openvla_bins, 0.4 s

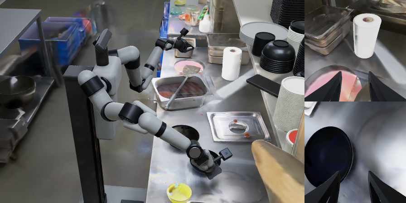R 274 301 1634, 34 28 90, 49 76 -43, 39. L 249 -349 2314, 87 8 49, 39 52 -76, 37. Base. Camera 1276, 0 -83 -56

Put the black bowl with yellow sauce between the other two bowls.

136 126 132 128 125 124 113 128 128 128 128 128 128 107 128 128 128
